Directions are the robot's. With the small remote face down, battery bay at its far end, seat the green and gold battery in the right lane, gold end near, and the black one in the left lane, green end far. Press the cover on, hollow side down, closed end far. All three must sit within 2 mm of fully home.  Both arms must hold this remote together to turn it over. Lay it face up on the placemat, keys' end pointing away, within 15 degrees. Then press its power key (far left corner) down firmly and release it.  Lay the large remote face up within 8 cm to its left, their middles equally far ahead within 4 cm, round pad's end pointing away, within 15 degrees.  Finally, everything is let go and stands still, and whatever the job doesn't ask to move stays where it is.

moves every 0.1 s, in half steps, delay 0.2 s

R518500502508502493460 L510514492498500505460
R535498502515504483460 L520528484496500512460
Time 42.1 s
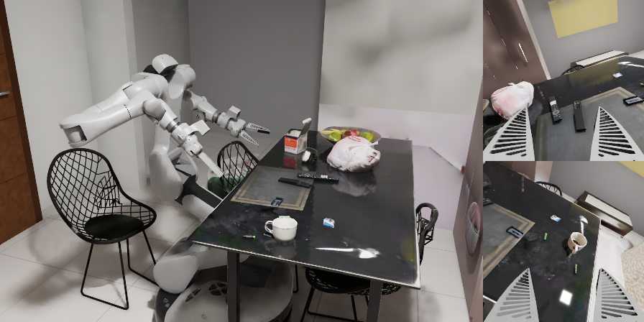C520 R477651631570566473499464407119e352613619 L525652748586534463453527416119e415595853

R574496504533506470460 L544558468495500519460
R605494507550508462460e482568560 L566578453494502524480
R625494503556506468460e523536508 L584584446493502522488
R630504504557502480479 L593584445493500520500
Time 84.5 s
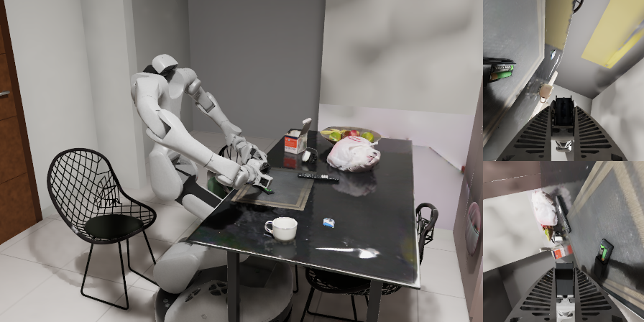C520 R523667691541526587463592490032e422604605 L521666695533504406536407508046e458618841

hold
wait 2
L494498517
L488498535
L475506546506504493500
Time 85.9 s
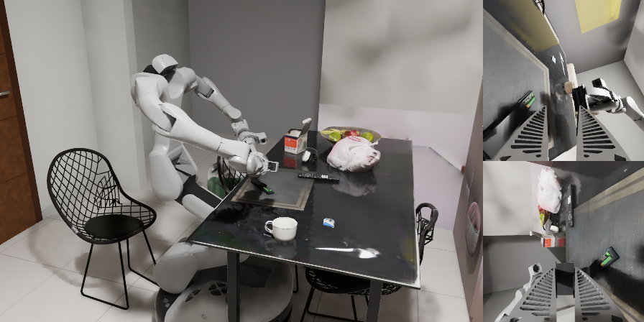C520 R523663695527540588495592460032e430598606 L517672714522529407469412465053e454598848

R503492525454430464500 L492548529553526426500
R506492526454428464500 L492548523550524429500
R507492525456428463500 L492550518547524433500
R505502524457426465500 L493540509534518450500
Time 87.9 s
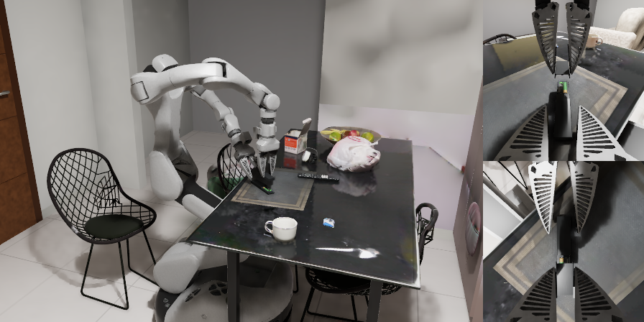C520 R525680705502600502588497547032e470567647 L515690722537558427411500454053e447597851

hold
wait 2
R499512498 L501512497
R499524496 L501526497503498501500
R497534497 L510524498
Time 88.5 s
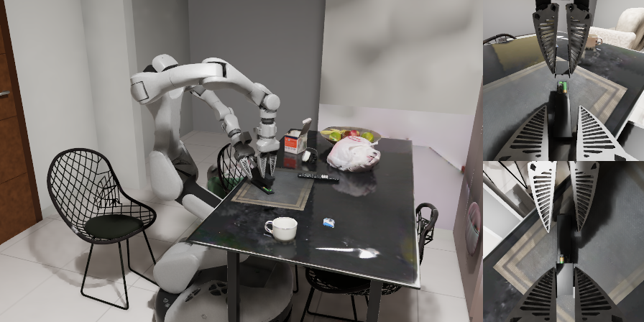C520 R525680705502600502588497547032e470567647 L515690722537558427411500455053e447597851

R499538496 L512520498e502522495
R499538498503500501500 L512512498e493524498
R499534498 L511506500
R499520498 L507502502
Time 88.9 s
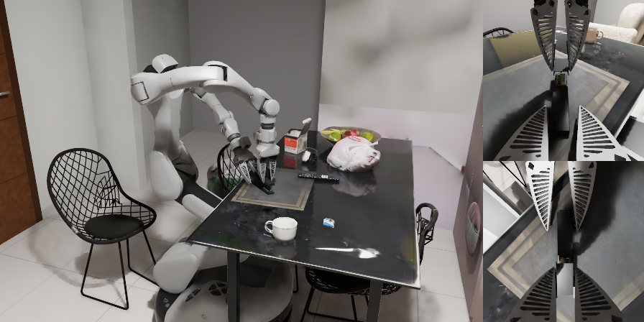C520 R525686704502600502588497547032e470570646 L513697722537559428411500454053e449600849

R500508500 L504500500
L504498500499500498474
L503500501500500500474
L503498501498500501489
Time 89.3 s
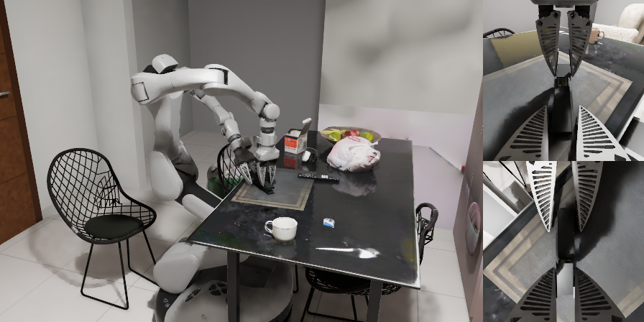C520 R524690703502600503588497547032e470573646 L515697722537559428411500454046e448602849

L502498499498500501494
L502498499498498501494
L502498499500498500494
L500498500500500500504
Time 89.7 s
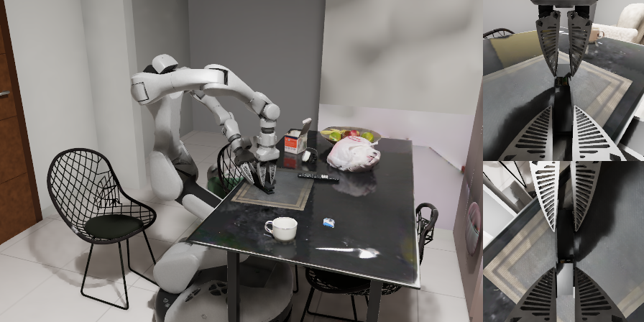C520 R525690704502600503588497547032e470573646 L515698722537559428411500454035e448602849

hold
hold
hold
hold
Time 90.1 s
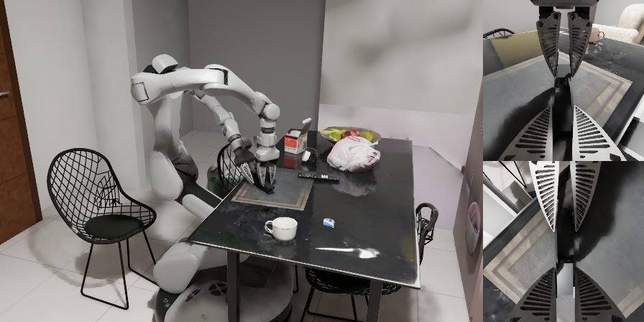C520 R525690704502600503588497547032e471573646 L515697722537559428411500454035e448602849

R501506502493498498500
R502514506487496494500
R500518506490498495500
R497518503
R498514501
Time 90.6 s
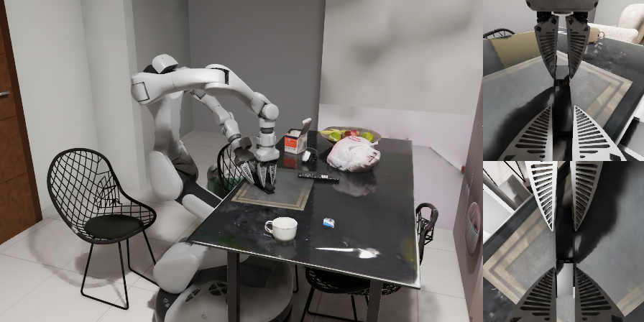C520 R525692704504600498588497548032e471573649 L515697722537559428411500454035e448602849

R499510498
R500510496
R501510497
R500510496
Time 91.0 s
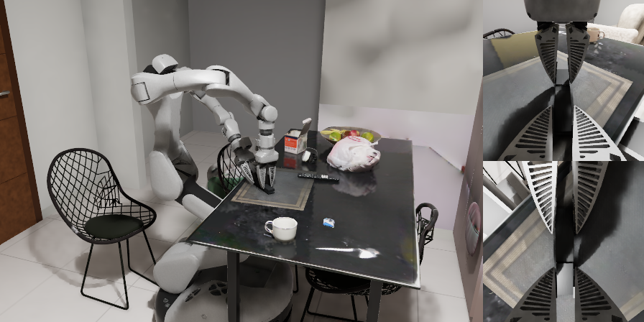C520 R525694705504600497588497548032e472575651 L515697722537559428411500454035e448602849

R500510496
R502506495
R502504495
R500504496497500499513
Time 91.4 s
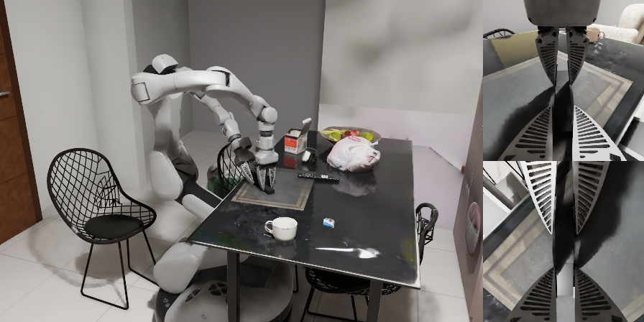C520 R525695705504600497588497548032e472576651 L515697722537559428411500454035e448602849

R500504496497500499513
R499502498500500500509
hold
hold
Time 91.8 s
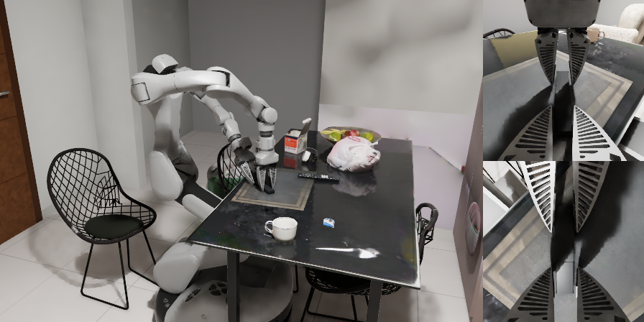C520 R525696704505600497588497548042e472576651 L515697722537559428411500454035e448602849

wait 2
R498486501
R500470500
R503458501
R503452503
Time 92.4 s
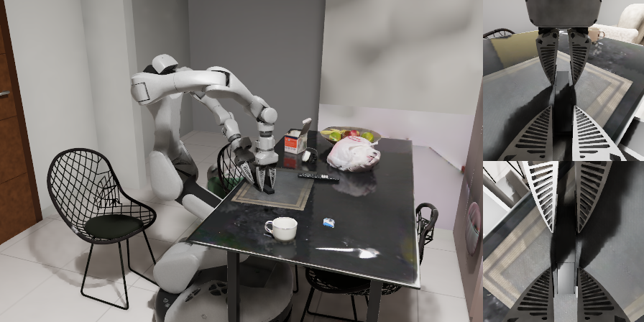C520 R525695704504600497587498548044e472575651 L515697722537559428411500454035e448602849

R503468503
R503484503
R500492504
R500492504
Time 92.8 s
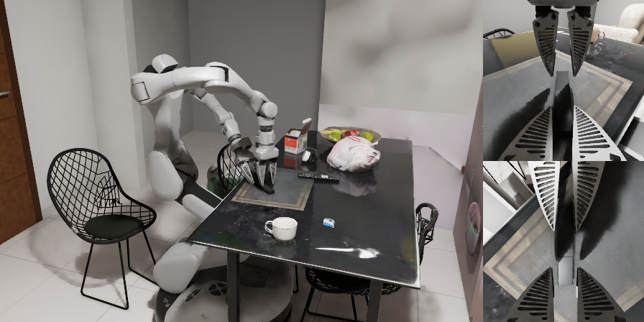C520 R525690704505600497587498548044e472571650 L515697722537559428411500454035e448602849

R501492504
R501492504
R501494502
hold
hold
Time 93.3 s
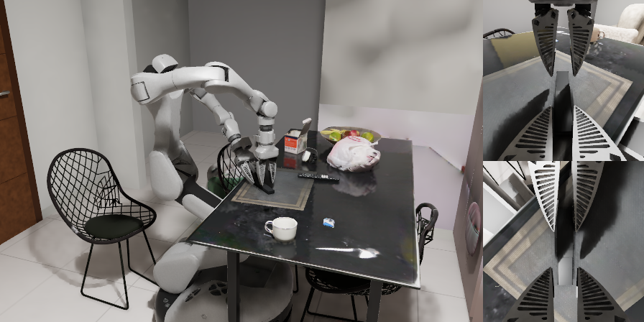C520 R525689704505600497587497548044e472571650 L515697722537559428411500454035e448602849

hold
hold
R504494483501498497516
R507488467500498496516
R517474433504492483509
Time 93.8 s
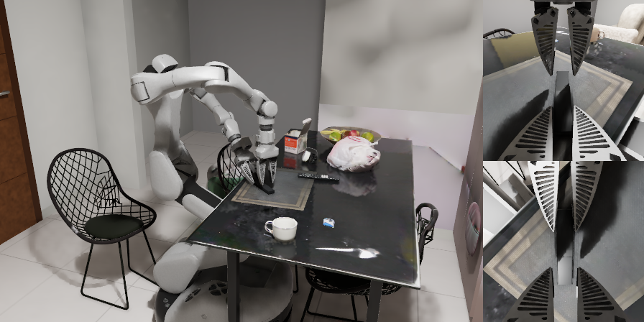C520 R525689704505600497588497548044e472571650 L515697722537559428411500454035e448602849

R522462406509486473500
R519442394515478456500 L500484500e486502503
R519428398521470443500 L500468500e479496506
R506420427523466438500 L498434501495502504500
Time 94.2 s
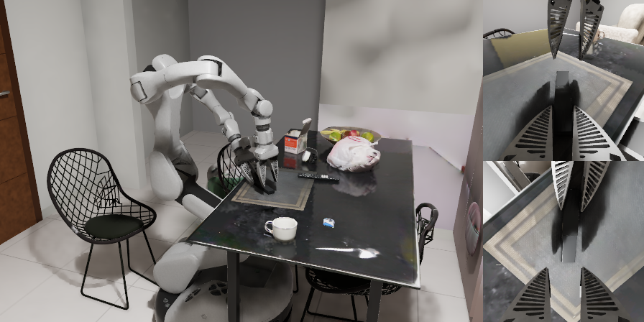C520 R528683690520598503582482555058e461563633 L515697722537559428411500454035e448601850

R503418452526466434500e311506376 L494406502488506509500
R496420478528466434500e313540405 L488392507480514514500
R491426488529468435500 L486388509473518519500
R490426502528466434500 L494384513466520524500
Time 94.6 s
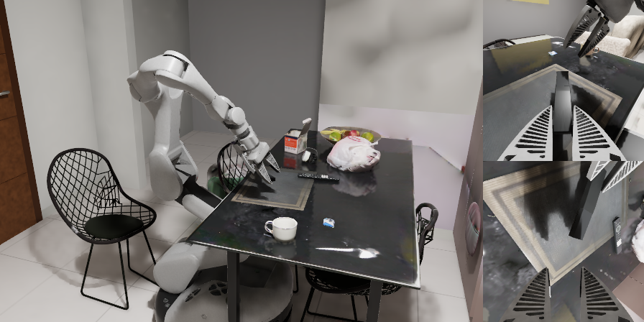C520 R530670676557578526547443567058e430558607 L516679721532555423409495458035e442598852

R488426507526466434500e377596481 L499378513463522525500
R485434510524466435500e412606493 L509370514456526525500
R473452513526468439500 L510366509452530527500
R463456527526468439500 L514374509452530525500
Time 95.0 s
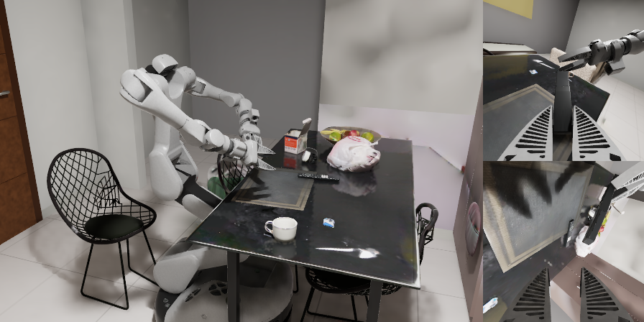C520 R529652678575536556493420560058e404572599 L512655723509537407407469479035e441595852

R456460542524466439500 L514380509454530524500
R444464566523464442500 L516416509467520515500
R438462584522464445500e566604522 L519450504479512506500e548512479
R439464592516472458500e541590523 L511478500490506502500e516528492
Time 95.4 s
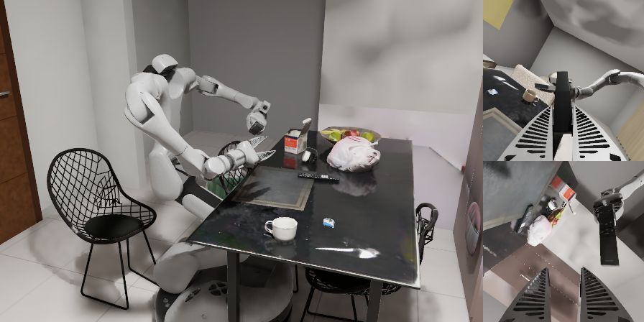C520 R526637683567494574448425541058e405586599 L510633725486505401415448509034e455593848

R438476590513480472500 L515478501494500496500
R456478568508488482500 L504494500
R469488546505492492500
R483494524e491518504 Le494518500
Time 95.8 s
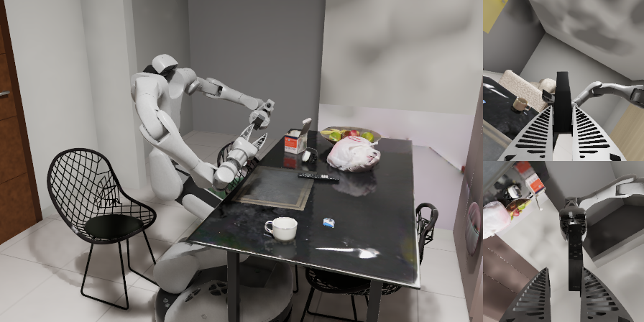C520 R515625701543464583418446520058e415603603 L513626725481495402417447519034e460596846

R491500510e488516502 Le494518500
R493514503
R493510505
R493506505
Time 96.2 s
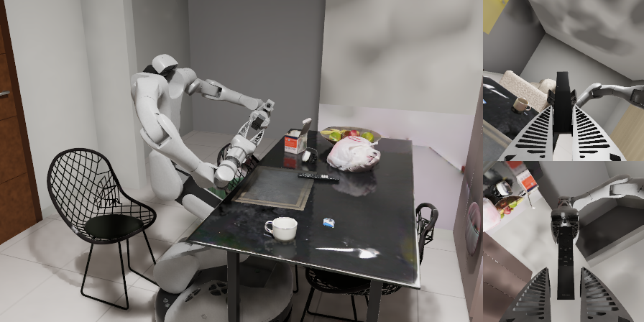C520 R513623705540461583416449517058e416606603 L513626725481495402417448519034e460598846

R494506502
R496506501
R498504501
hold
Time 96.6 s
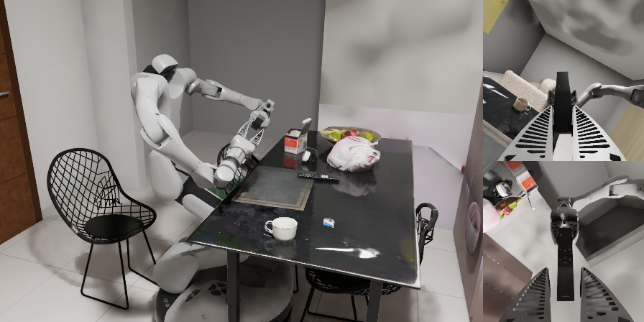C520 R512624705540461583416448516058e415606604 L513627725481495402417448519034e460598846

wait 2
R502498512
R507494523504500499500
R512486536
R520480542
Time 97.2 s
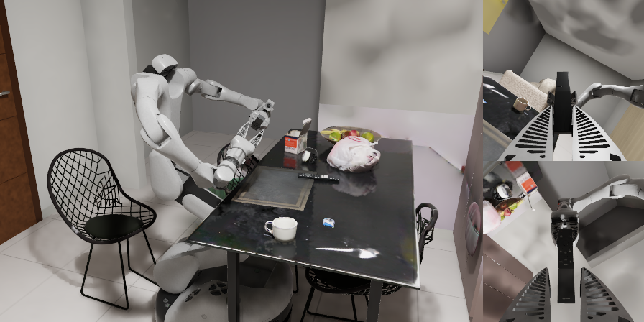C520 R512624707540462583416448516058e416607604 L513627725481495402417448519034e459599846

R516480530e505520509
R509482518e494520507
R504502505
hold
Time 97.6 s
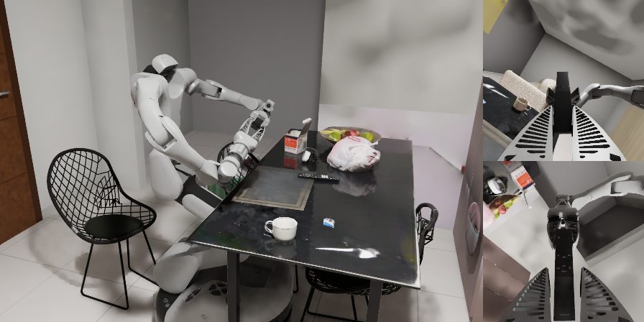C520 R515621713539460583416449515058e419609605 L513627725481495402417448519034e459599846

R503494501499500498470
R503494501499500498470
R504494499499500498485
R504494499499500498495
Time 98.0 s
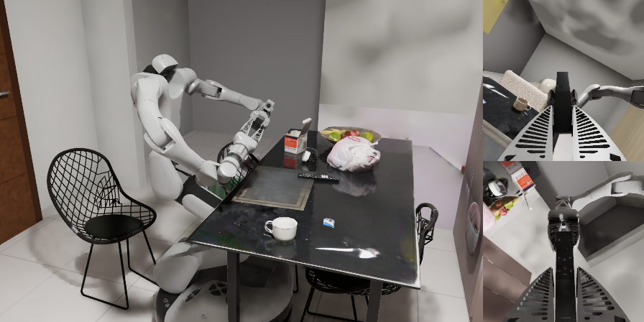C520 R515622714540460583416448515038e418610606 L513627725481495402417448519034e459599846

R504494499499500498495
R502496499499500498495
R502496499502500499505
R502496499
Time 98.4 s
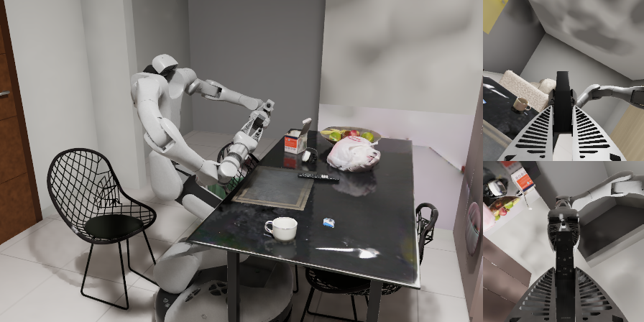C520 R515622714539461583416448515034e418610606 L513627725481495402417448519034e459599846

hold
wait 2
R501500497498502507500 L503500501500502506500
R504502499499502513500 L502502499499502513500
R506502498496502527500 L502504499497502527500e505518496
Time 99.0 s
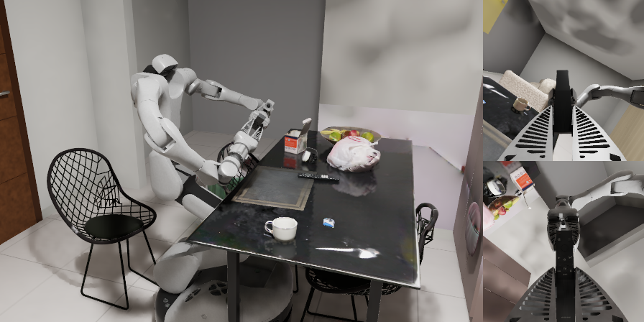C520 R515621714540460583416448515034e418609605 L512626725480495402417447519034e460599846

R507504497494502539500 L502504499495502538500e504526494
R511500496491502549500 L504496499491502550500
R513500495490504557500e436444479 L506496498491502559500
R513500495488504564500e439446485 L506494498491502566500
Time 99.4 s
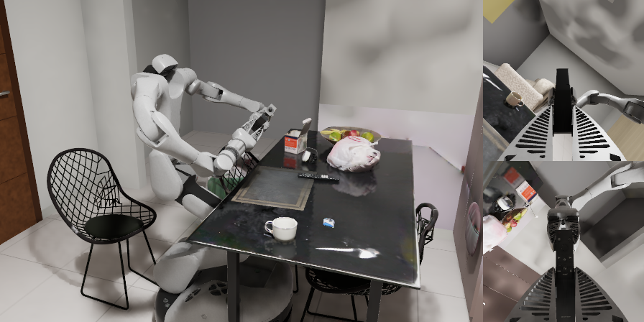C520 R516622714548473583430431518034e412603602 L512628725481488403431431522034e461602845

R510502494488504569500 L506494498490504568500e496540491
R509502495486502570500 L506494498489504571500e490548491
R511498496486502570500 L507490497486502576500
R510498498486500570500 L506490500488502575500
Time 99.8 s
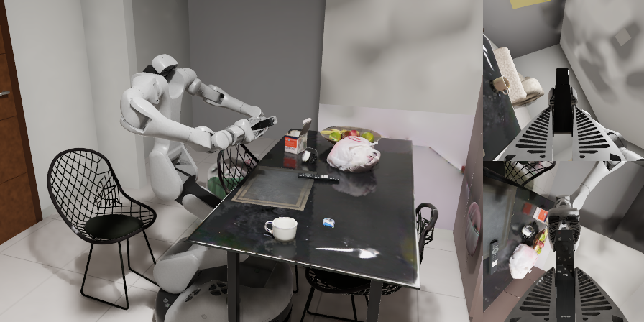C520 R519624714557505582472407524034e404591599 L513628724488475404471408528034e463606843

R508502499485500568500 L504494500489504573500
R508504499485498561500 L504498500489504566500
R508504499485498557500 L506500500491504561500
R508504499486498548500e576458520 L506500500494504552500
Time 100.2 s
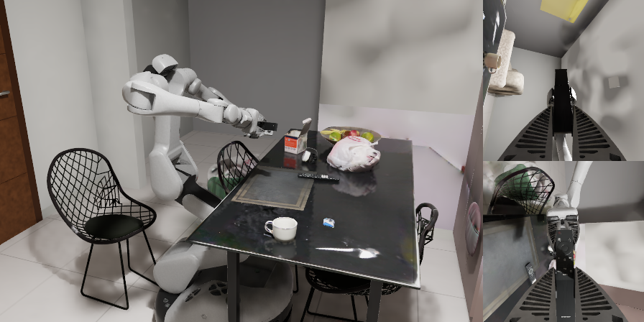C520 R521625713547538580523408530034e413579599 L515625723503463407522410537034e463609842

R506506500488498541500e569472523 L504500500496504545500
R504514499494500530500 L499506498499504530500
R501512497495500519500 L497506497501504519500
R499506498497500510500 L495502498502502510500e494496502
